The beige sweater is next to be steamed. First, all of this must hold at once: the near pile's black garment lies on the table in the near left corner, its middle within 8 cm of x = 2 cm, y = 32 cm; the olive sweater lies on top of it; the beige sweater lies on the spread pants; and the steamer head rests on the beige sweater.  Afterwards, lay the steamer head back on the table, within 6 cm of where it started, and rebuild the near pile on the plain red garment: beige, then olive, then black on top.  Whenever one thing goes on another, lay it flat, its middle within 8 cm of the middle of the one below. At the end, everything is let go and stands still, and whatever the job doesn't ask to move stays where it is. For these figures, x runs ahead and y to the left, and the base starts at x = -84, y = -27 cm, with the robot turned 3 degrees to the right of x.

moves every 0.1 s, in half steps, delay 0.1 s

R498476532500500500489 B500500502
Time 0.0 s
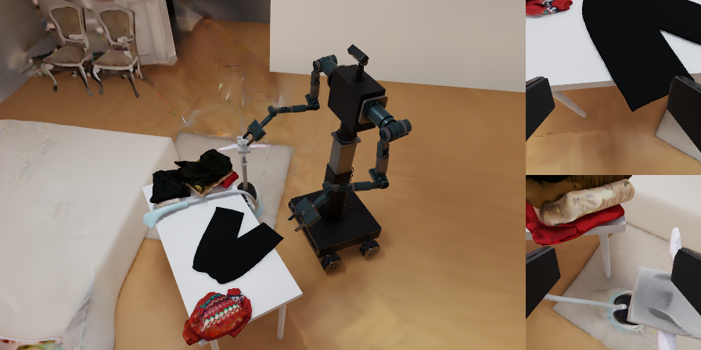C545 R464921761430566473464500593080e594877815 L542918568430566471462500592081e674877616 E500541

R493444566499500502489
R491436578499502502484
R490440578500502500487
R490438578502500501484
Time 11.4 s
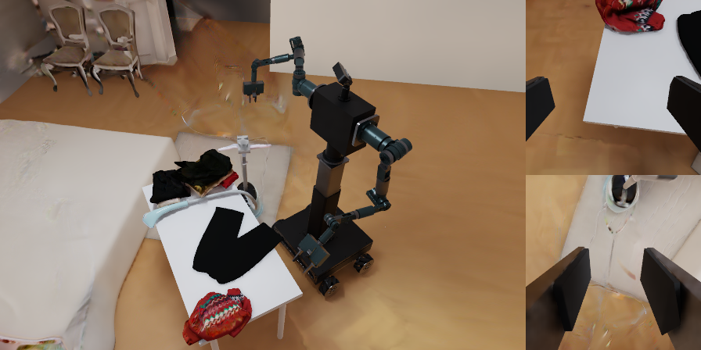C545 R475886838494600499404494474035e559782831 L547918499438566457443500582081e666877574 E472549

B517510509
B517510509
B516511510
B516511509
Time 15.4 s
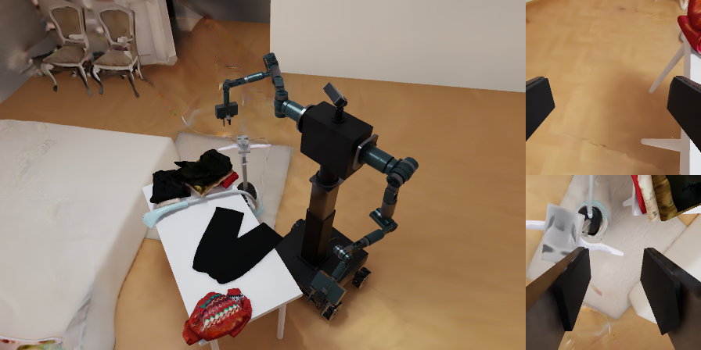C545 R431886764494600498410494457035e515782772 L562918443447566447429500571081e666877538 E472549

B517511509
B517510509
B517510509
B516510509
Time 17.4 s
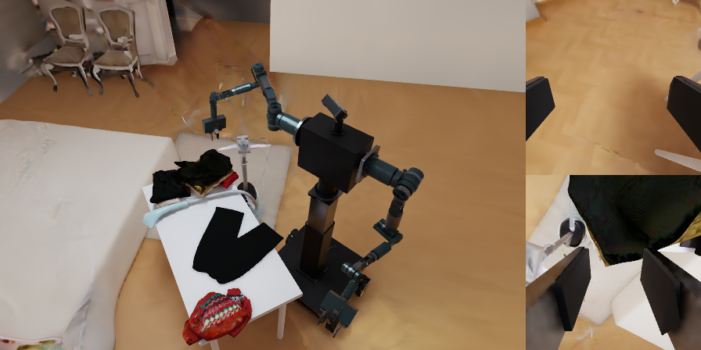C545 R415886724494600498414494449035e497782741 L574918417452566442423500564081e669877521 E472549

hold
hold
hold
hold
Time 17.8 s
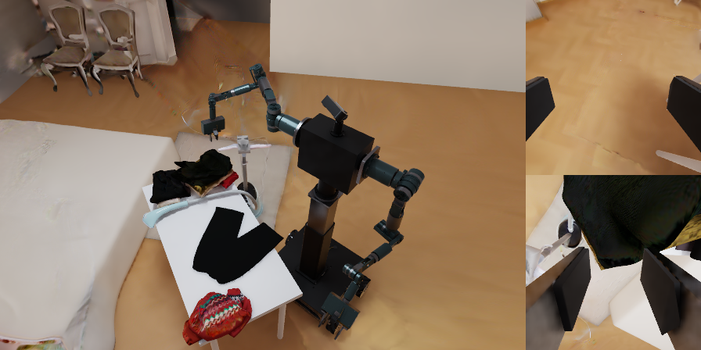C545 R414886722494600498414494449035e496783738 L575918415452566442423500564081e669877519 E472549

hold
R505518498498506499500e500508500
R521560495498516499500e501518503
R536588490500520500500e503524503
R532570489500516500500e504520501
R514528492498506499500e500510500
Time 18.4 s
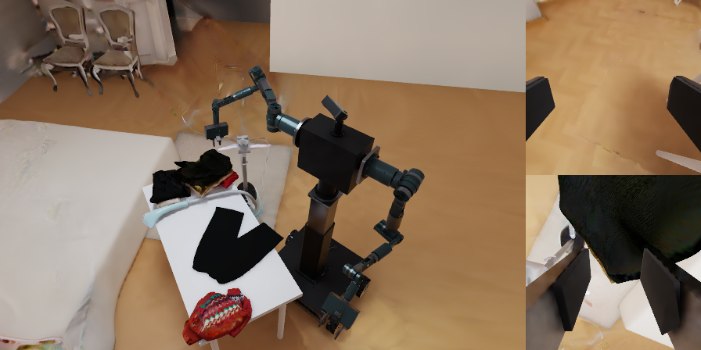C545 R419899721494600498409493459035e497786739 L575918415452566442423500564081e669877519 E472549

R503504499
hold
hold
hold
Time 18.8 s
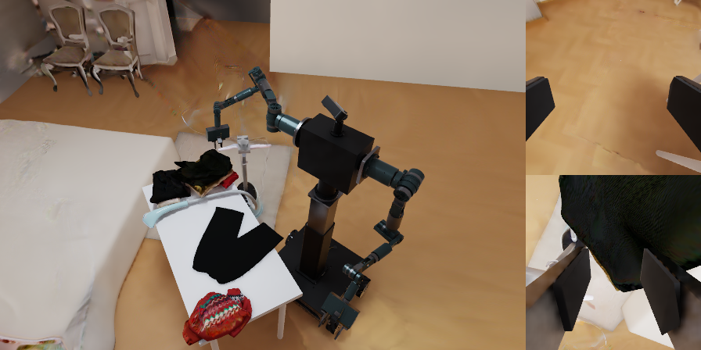C545 R420901721494600498409494460035e497787739 L575918415452566442423500564081e669877519 E472549

R496518499e490510498
R487556499e474532496
R480576503e461546491
R484560502e467536492
R490524498e484516496
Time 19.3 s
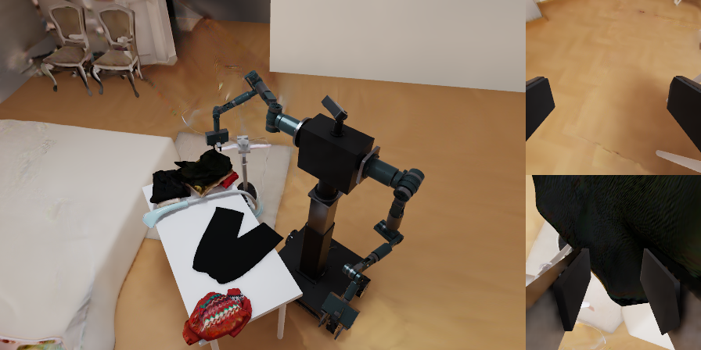C545 R417912721494600498408493460035e493792738 L575918415452566442423500564081e669877519 E472549

R499504497
hold
hold
hold
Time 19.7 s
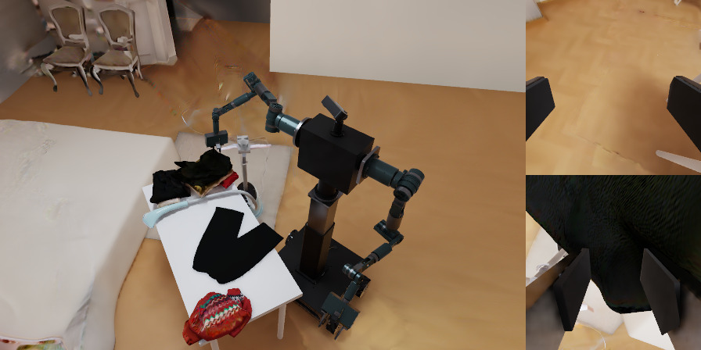C545 R417914721494600498408493460035e491794737 L575918415452566442423500564081e669877519 E472549

hold
R500504500
R500508500
R500506500
R500506500
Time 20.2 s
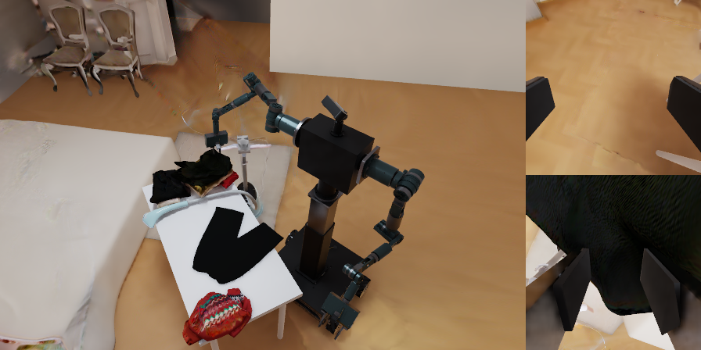C545 R416915721494600498408493460035e491795737 L575918415452566442423500564081e669877519 E472549

R500508500
R500500500
R500500500
hold
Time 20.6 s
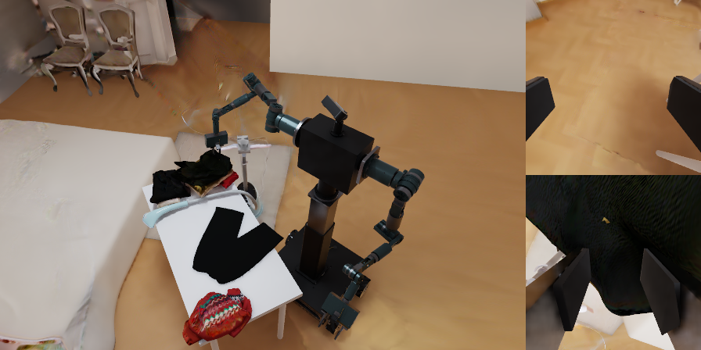C545 R416915721493600497408493461035e490795737 L575918415452566442423500564081e669877519 E471549

R500498500
R500496500
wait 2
R500500500500500500465
R500500500500500500465
R502500501500500500488
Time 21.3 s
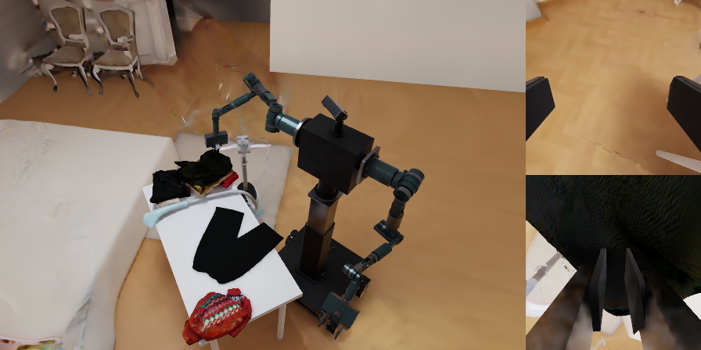C545 R416915721493600497409493460011e490795737 L575918415452566442423500564081e669877519 E471549

R500500500500500500492
R500500500500500500492
R500500500500500500492
hold
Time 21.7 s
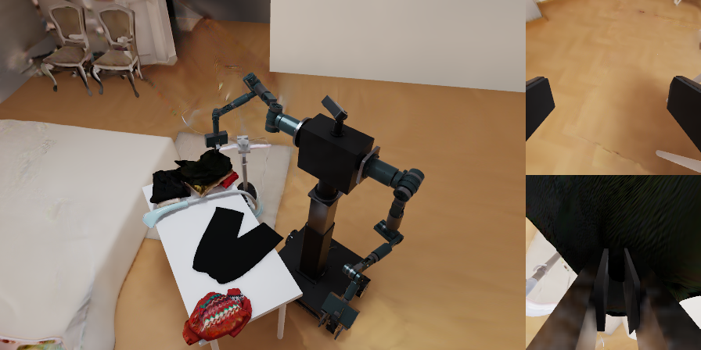C545 R416915721493600497409493460009e491795737 L575918415452566442423500564081e669877519 E471549

hold
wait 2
R498452495
R495406490
R491396484
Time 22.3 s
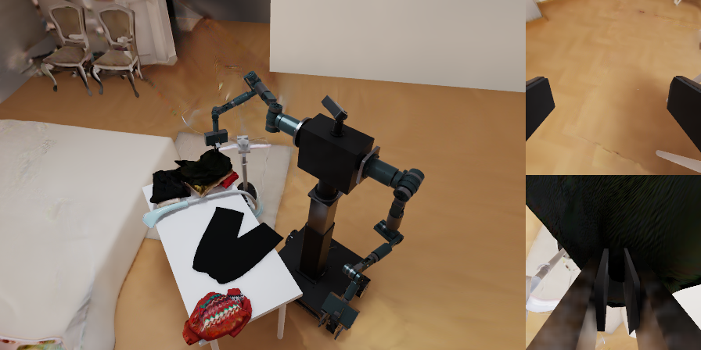C545 R416908720494600497408493460009e492792737 L575918415452566442423500564081e669877519 E471549

R483394476501502503492
R483402466500504500492
R475406454
R471412446501504503492
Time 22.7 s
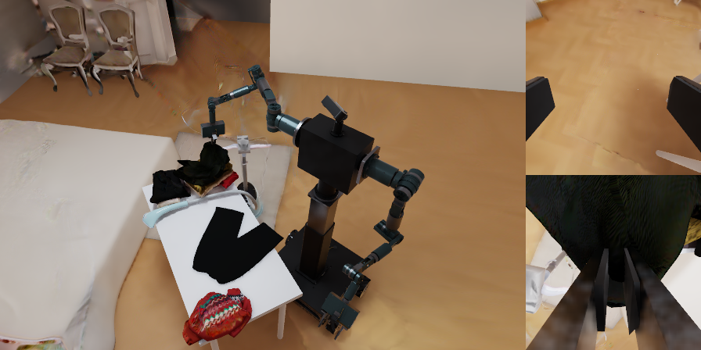C545 R413887714494600497408494462009e494783738 L575918415452566442423500564081e669877519 E471549

R469412441501506503492
R472414440500504500492
R472414440500504500492
R470416439499504502492
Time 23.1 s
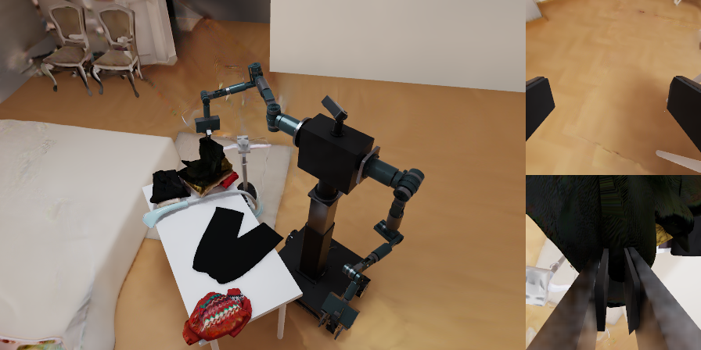C545 R408868701494600498406494467009e489780736 L575918415452566442423500564081e669877519 E471549

R471416437499504502492
R471414437500504500492
R471414437500504500492
R472416434499506502492
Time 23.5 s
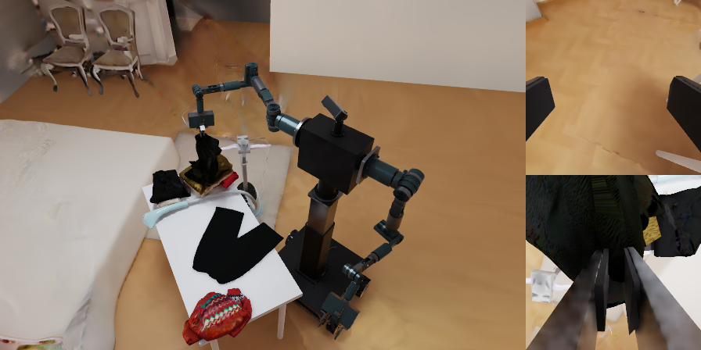C545 R402849688494600499405494471009e479779732 L575918415452566442423500564081e669877519 E471549

R475418431499506502492
R486422424500506500492
R495428419500506500492
R501432415499506502492
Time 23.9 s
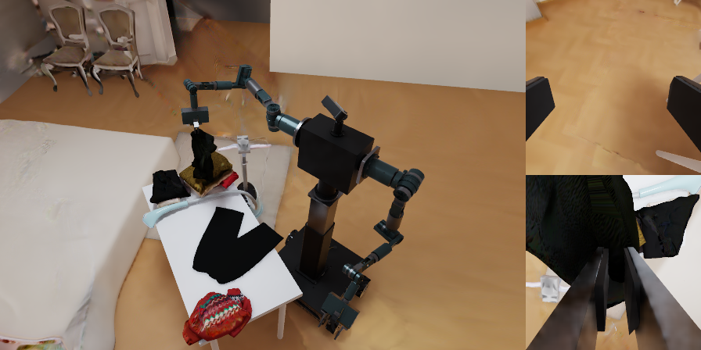C545 R398832673494600499403494477009e466780726 L574918415452566442423500564081e669877519 E471549

R504434412499506502492
R502464449
R499492485
hold
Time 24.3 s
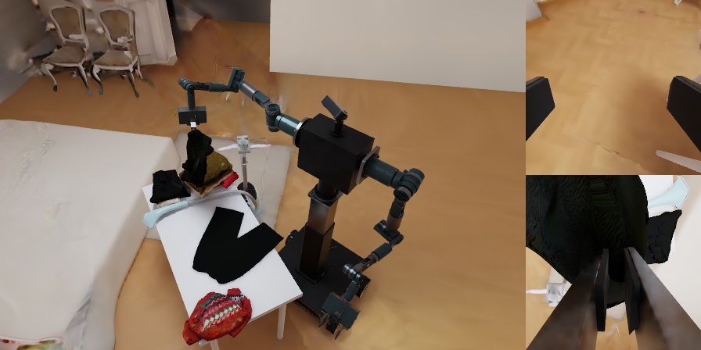C545 R398821658493600499402493480009e456781718 L575918415452566442423500563081e669877519 E471549

hold
hold
R498502493e494500493
R495508474504500500492e478500481
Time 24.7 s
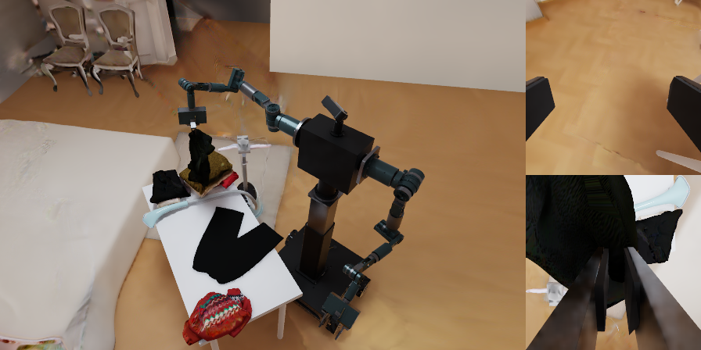C545 R398822658493600499402493480009e454781717 L575918415452566442423500563081e669877520 E471549

R494518450510502502492e460502461
R493528424514502503492e443508442
R497538400516502504492e431516422
R505550380515504506492e428526408
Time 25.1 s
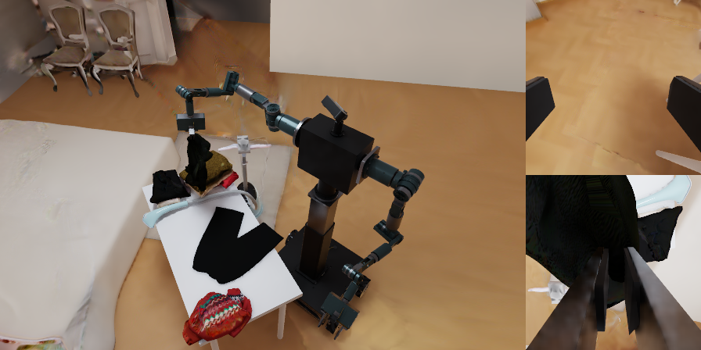C545 R397826647491599508402493483009e447783708 L574918415452566442423500564081e669877519 E471549

R517562361512504509492e428540391
R531574351505504508492e436562381
R552588347504506506492e448576373
R571594347500508504492e463588368
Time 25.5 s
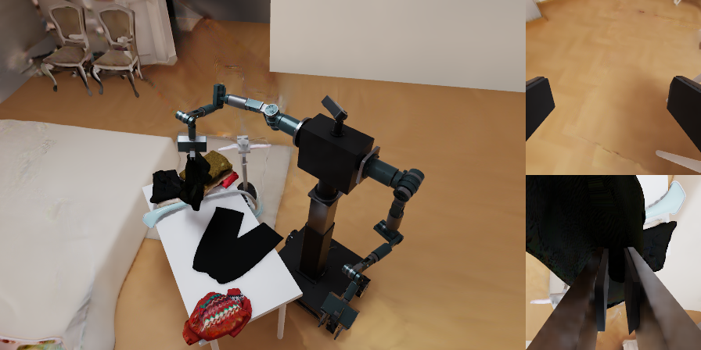C545 R401840618485598516402487488009e433793685 L574918415452566442423500564081e669877519 E471549

R592592349493508502492e481600371
R609592355490512498492e501608374
R618584370489514496492e519608383
R623572386488516493492e533604397
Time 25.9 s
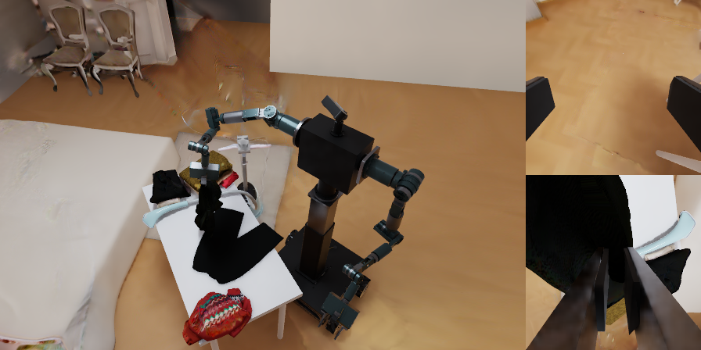C545 R421859586485598512401485499009e430813659 L574918415452566442423500564081e669877519 E471549

R618562406486518492492e544594414
R607548421486516491492e546582430
R593536442489514489492e545566444
R569524460492512493492e536548462
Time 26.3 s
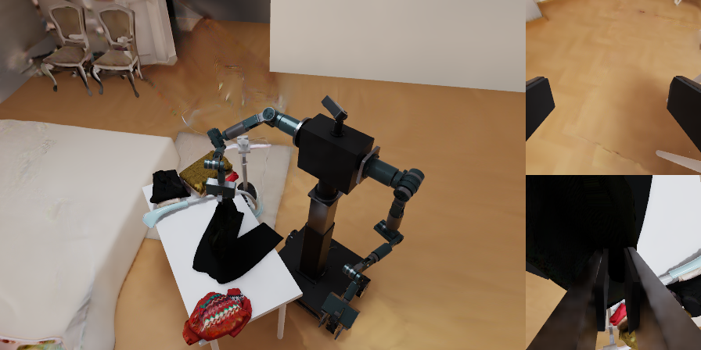C545 R444871567491599504401490514009e438832641 L575918415452566442423500564081e669877519 E471549

R541514477497506497492e521526478
R514506492e507508492
R503500499
hold
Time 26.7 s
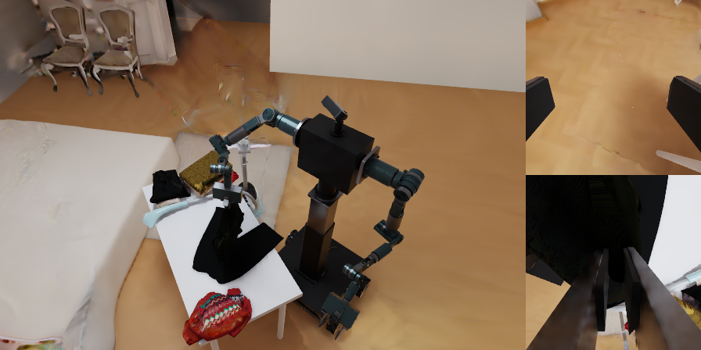C545 R451873563493600502402493518009e442837636 L575918415452566442423500564081e669877519 E471549

hold
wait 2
R507508494499500497492e503502497
R524526477500500494492e510510485
R551552457502500488492e522518466
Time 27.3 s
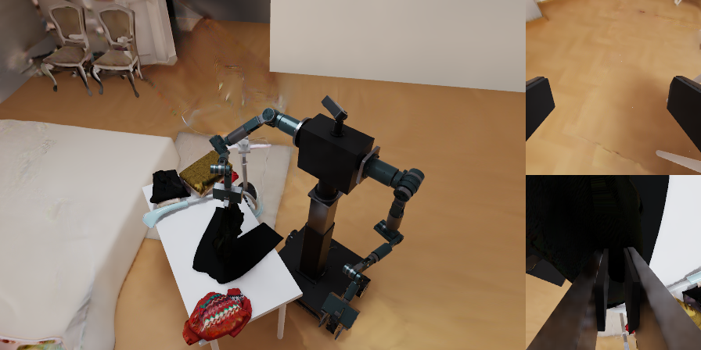C545 R453874561494600502402494518009e443838635 L575918415452566442423500564081e669877519 E471549

R579576440504500484492e534524451
R605594429506500483492e545526438
R629610425508500484492e558528428
R649620431507498488492e568528423
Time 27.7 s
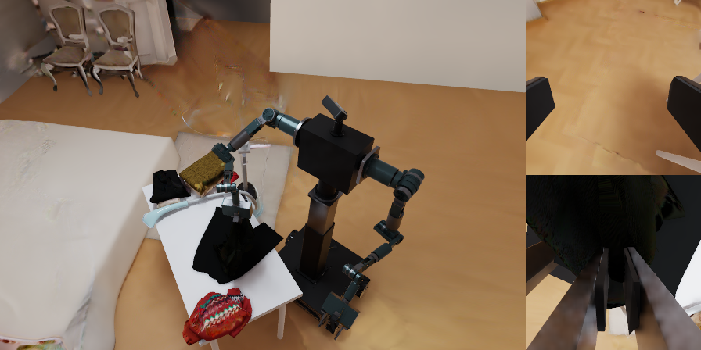C545 R471892548505600505402504519009e451843624 L574918415452566442423500564081e669877519 E471549

R658624439507496492492e575524422
R664626452510496495492e585516419
R665620460506494500492e591510419
R648612471502492507492e590504427
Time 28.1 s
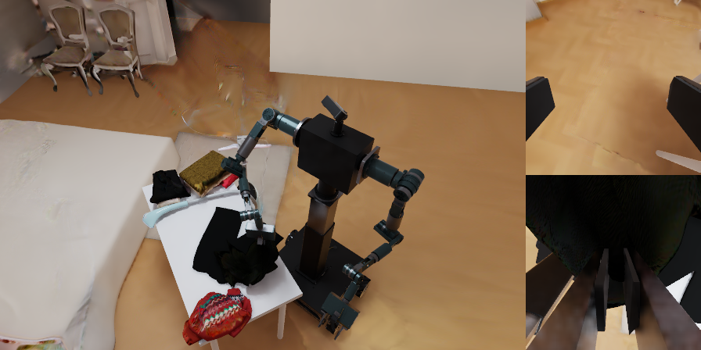C545 R504920535510599510402508520009e468847608 L574918415452566442423500564081e669877519 E471549

R635600477500490511492e593498431
R609586479497492514492e589492440
R588570478492490514492e581488450
R567554476491490514492e571486459
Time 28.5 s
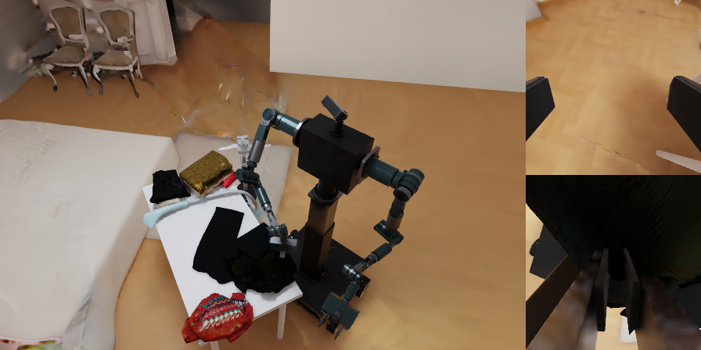C545 R531940529501600508401500514009e486847594 L574918415452566442423500564081e669877519 E471549

R552536477491494512492e560486467
R532524482493496508492e543488478
R518510487496496505492e524492488
R506502496e510498495
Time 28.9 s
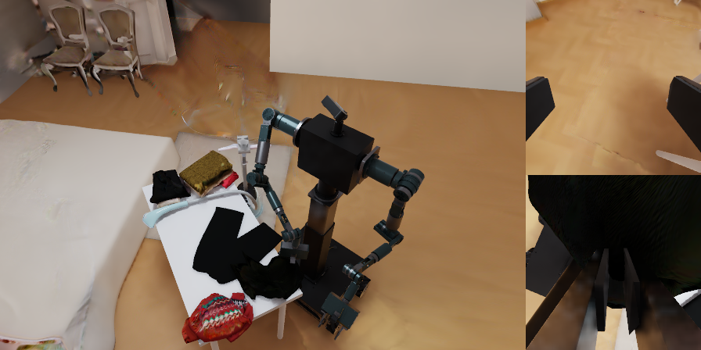C545 R540947524494600502401494511009e498844588 L574918415452566442423500564081e669877519 E471549

hold
hold
hold
hold
R502500501500500500526
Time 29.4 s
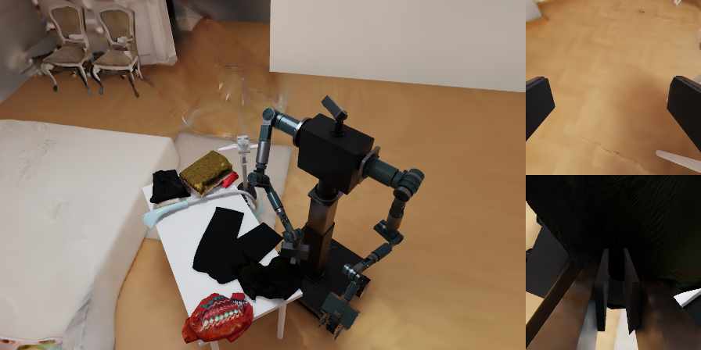C545 R540947524493600501401493510009e499844587 L574918415452566442423500564081e669877519 E471549

R500500500500500500526
R500500500500500500511
hold
hold
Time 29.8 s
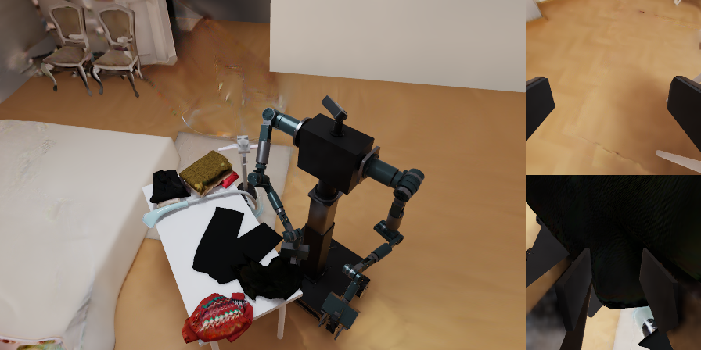C545 R540947524493600501401493510034e499844587 L574918415452566442423500564081e669877519 E471549

hold
R498460499
R496420499
R474416496499496502500
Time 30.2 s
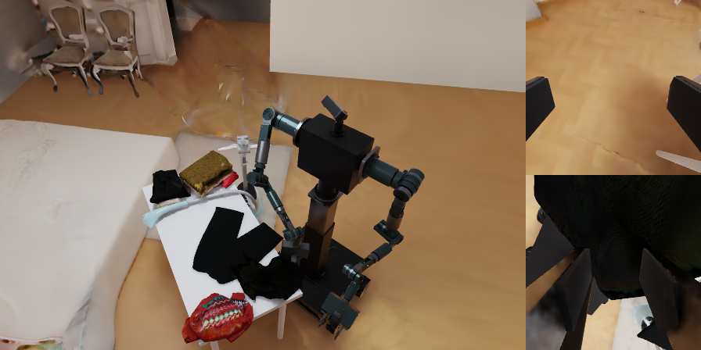C545 R541942524493600502401492509034e496842587 L574918415452566442423500564081e669877519 E471549

R446426501500496506500
R435432501500496506500
R428440503502496507500e444482511
R428440503502494507493e449482510
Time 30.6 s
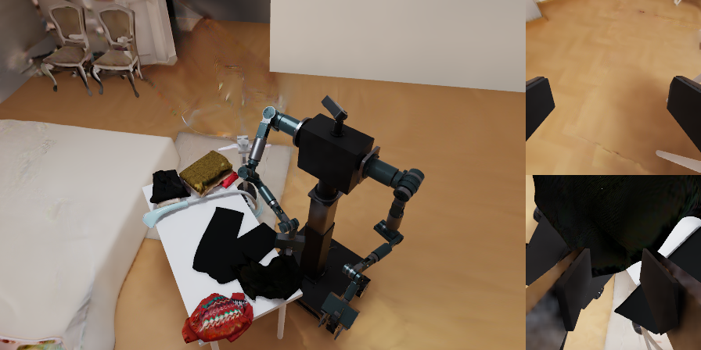C545 R530926525489599502401489506034e484837587 L574918415452566442423500564081e669877519 E471549

R430440503502494505493
R458466499
R488492498
hold
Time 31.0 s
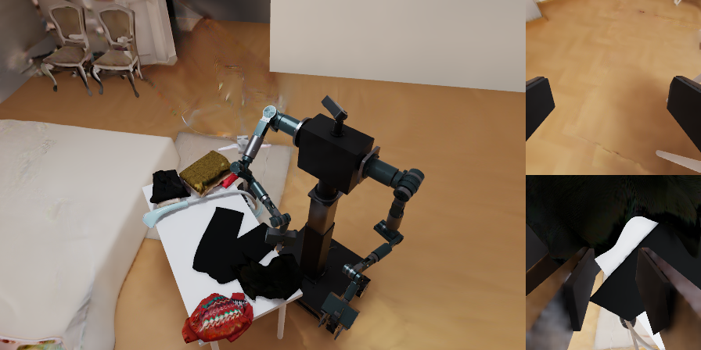C545 R518916525485599503401485504028e475833588 L574918415452566442423500564081e669877519 E471549

hold
hold
R491502501e495500502
R463508507501496503500e479496509
R423516516504492506500e461490519
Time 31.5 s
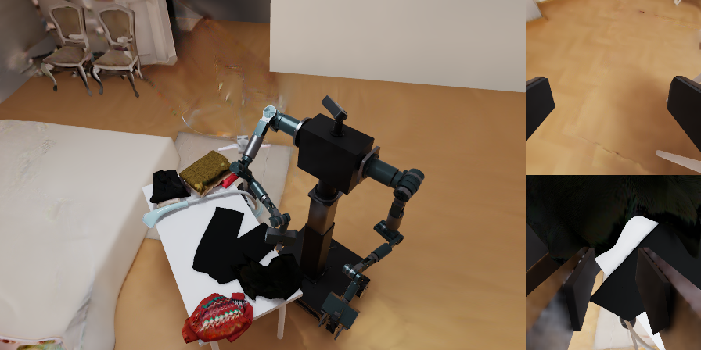C545 R517917525485599503401485503028e474833589 L574918415452566442423500564081e669877519 E471549

R385520527507490509500e444486530
R353522538509488510500e429480541
R326520551512488509500e415470553
R305514567515486510500e410462566
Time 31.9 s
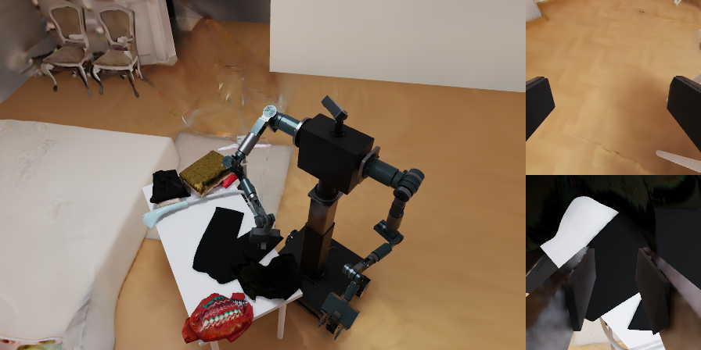C545 R491921532479598507402480493028e461829597 L574918415452566442423500564081e669877519 E471549

R292506583516486508500e410456579
R290496601517486506500e409448592
R283486620517488506500e413442604
R292476634516490504500e425438612
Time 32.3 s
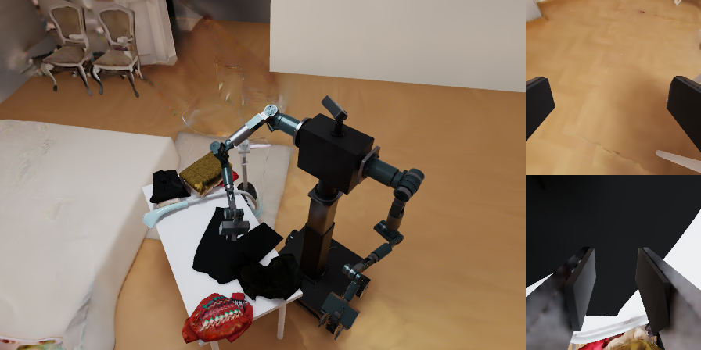C545 R447922551473595516405477478028e442819614 L575918415452566442423500564081e669877519 E471549

R306468648515492501500e435436619
R328462652515492499500e450438620
R347460660513494499500e464440621
R374460655510496495500e476442617
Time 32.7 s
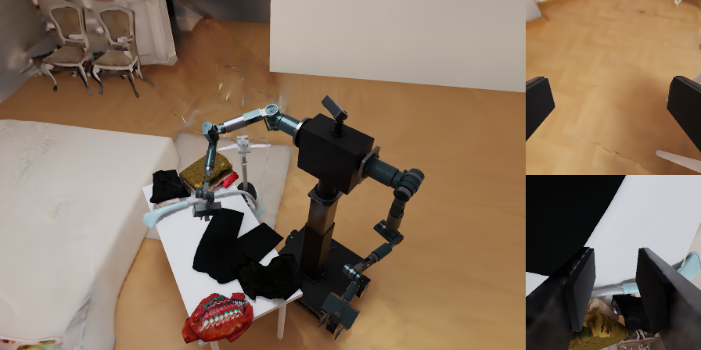C545 R408915582472593524408481467028e430806638 L575918415452566442423500564081e669877519 E471549

R394460654508498495500e488448613
R418464636506496496500e497456602
R440470618504498495500e503464587
R456478597501500496500e508472569
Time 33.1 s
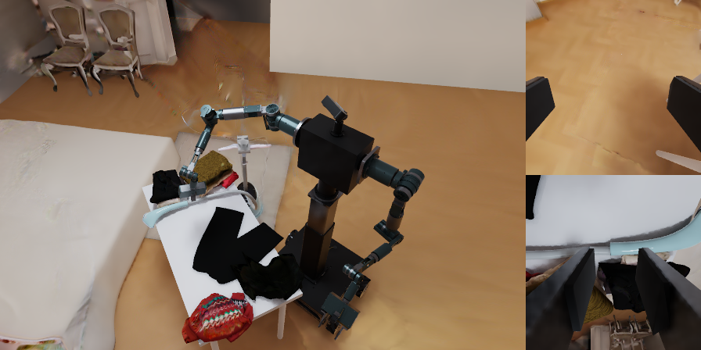C545 R387908612475592529408487462028e427796661 L575918415452566442423500564081e669877519 E471549

R471484570501498496500e508480550
R486490542e506490530
R494496517e502496511
hold
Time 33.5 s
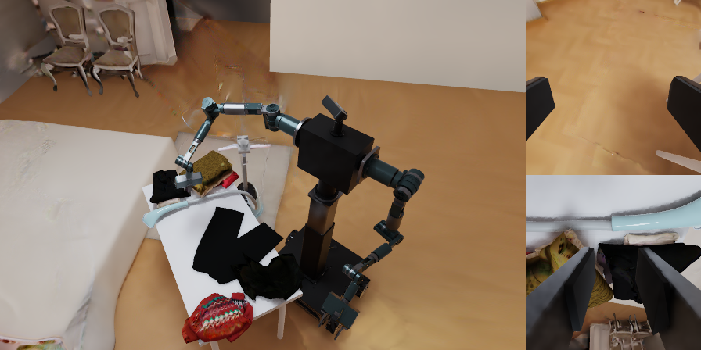C545 R382905625477593530408489462028e428792671 L574918415452566442423500564081e669877519 E471549

hold
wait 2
R498498506e500498504
R491494529e505492521
R484488558501500496500e510486542
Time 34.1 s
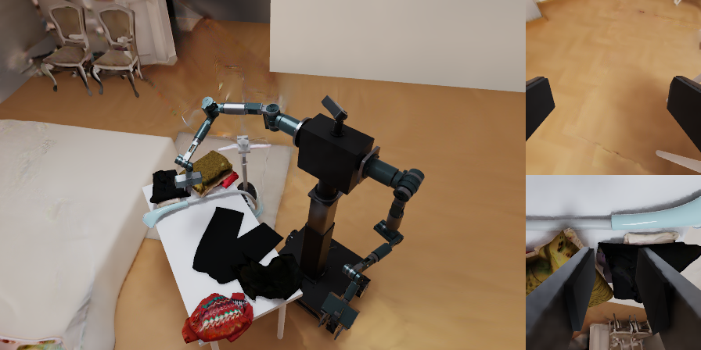C545 R381904627477593529408489461028e428792673 L574918415452566442423500564081e669877519 E471549

R480484586500498494500e518480560
R479480610500498494500e526476578
R483478633498500493500e536474591
R492480647497498492500e548474602
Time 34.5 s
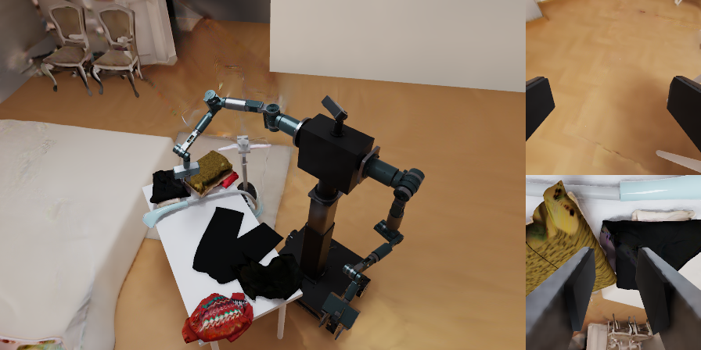C545 R377901646480594529409494459028e433788685 L575918415452566442423500563081e669877519 E471549

R502480660495498492500e561478607
R519486666493500491500e575482611
R536492662490500492500e585488606
R554500660488500491500e598492602
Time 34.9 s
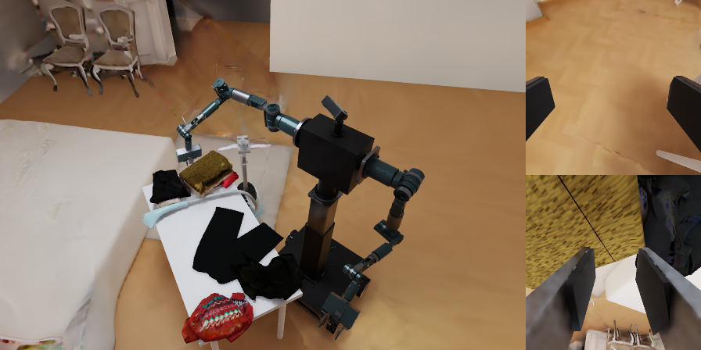C545 R379897679486596524410498456028e446783708 L575918415452566442423500563081e669877520 E471549

R569508653488500493500e608502598
R580516632484500496500e614510587
R589522618482500495500e617514573
R594528601484500498500e614520561
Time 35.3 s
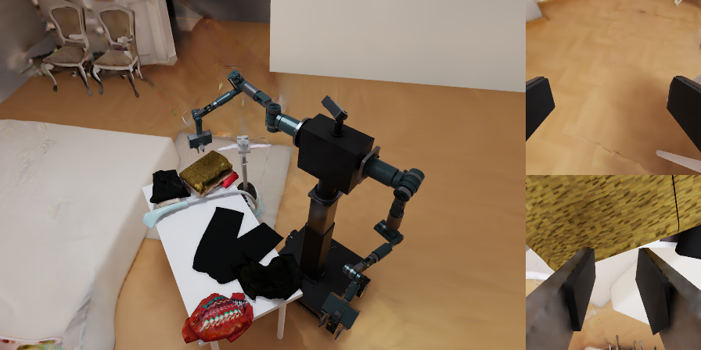C545 R394899709491599513411498454028e468784727 L575918415452566442423500563081e669877519 E471549

R593532581483500500500e610522549
R589532564486500499500e600524536
R579530546487500499500e585522524
R564526529489502502500e569518516
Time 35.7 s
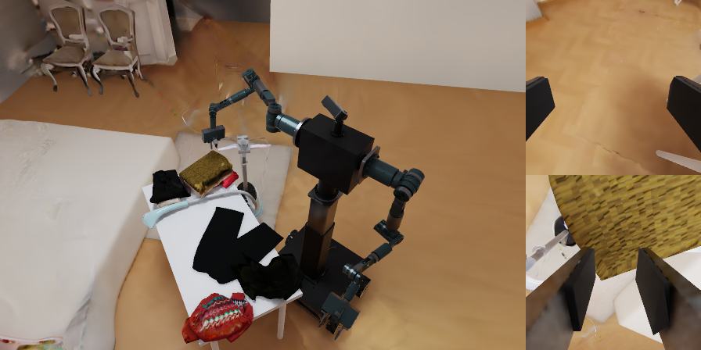C545 R414906725492600501412493453028e490788737 L575918415452566442423500564081e669877519 E471549

R548520521493502502500e552514509
R530512512e530510505
R509504504e510504502
hold
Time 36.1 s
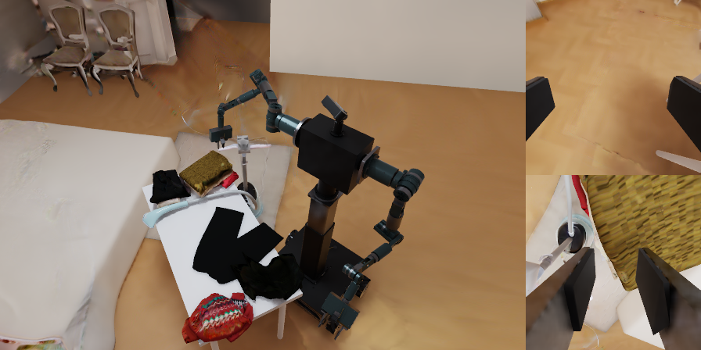C545 R423910729492600497411491454028e500791739 L575918415452566442423500564081e669877519 E471549

hold
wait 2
R498522499497500501500e498520499
R491568501e487560495
R484596498500496500500e475584488
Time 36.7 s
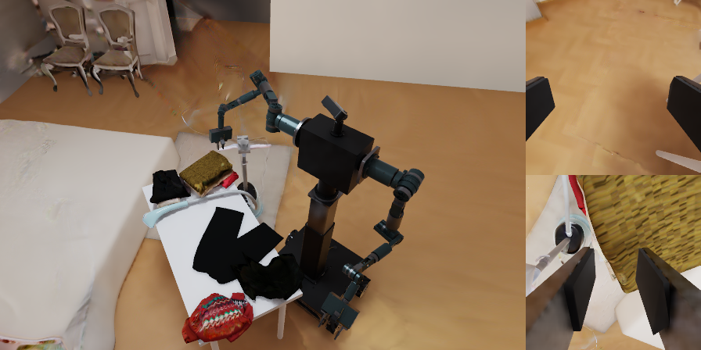C545 R422914730491599496411490455028e500794739 L574918415452566442423500564081e669877519 E471549

R483576494e475566488
R488532491e486530492
R499506497
hold
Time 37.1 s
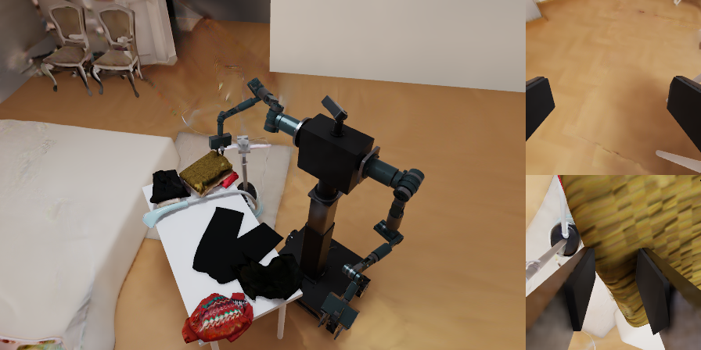C545 R420926729491599495412490453028e497805737 L574918415452566442423500564081e669877519 E471549

hold
hold
R500504500
R500508500
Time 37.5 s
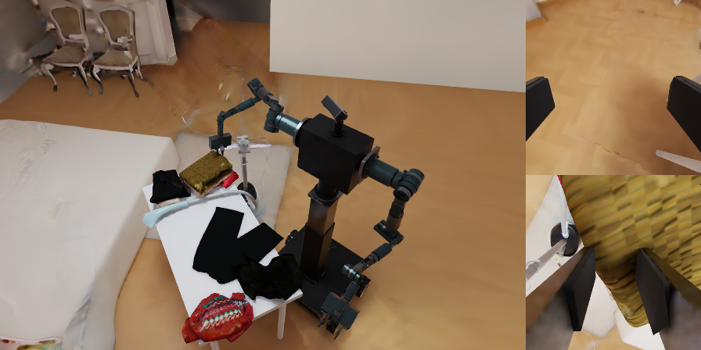C545 R420926729491599495412490453028e497805737 L574918415452566442423500564081e669877519 E471549

R498506499
R500506500
R500508500
R500500500
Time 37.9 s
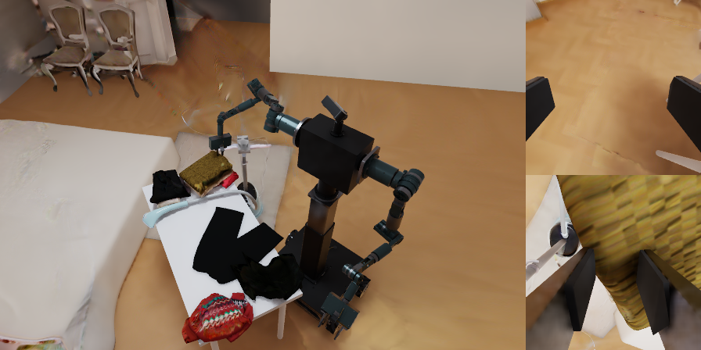C545 R420927729491599495412490453028e497806737 L574918415452566442423500564081e669877519 E471549

R500500500
hold
hold
R500496500
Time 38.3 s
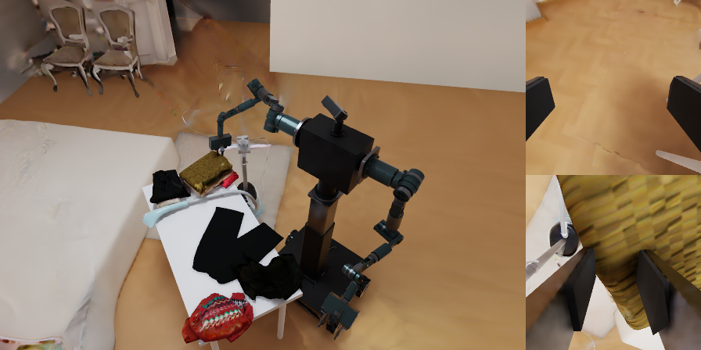C545 R420928729491599495412490453028e497806737 L574918415452566442423500564081e669877519 E471549

R500490500
R500492500
hold
hold
